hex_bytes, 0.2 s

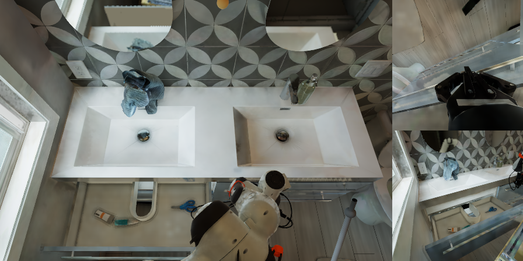R 322 1217 282, 14 99 7, -90 9 43, 0. Camera 1098, 0 89 46, 100 0 0

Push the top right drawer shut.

800800800800800800FFF
